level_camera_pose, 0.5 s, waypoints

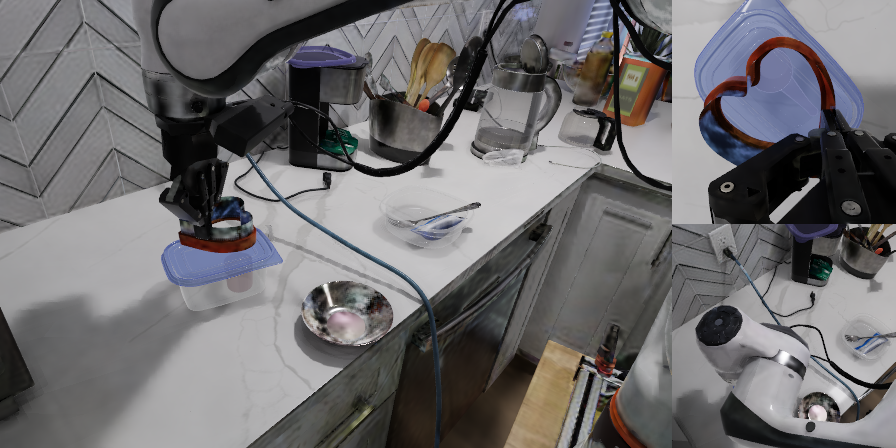R -165 336 508, 0 100 -1, -27 -1 -96, 3. Camera 470, 3 53 85, 100 -5 0
R459584377500600499473499404003

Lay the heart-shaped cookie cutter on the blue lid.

R460590378500600496480496402000
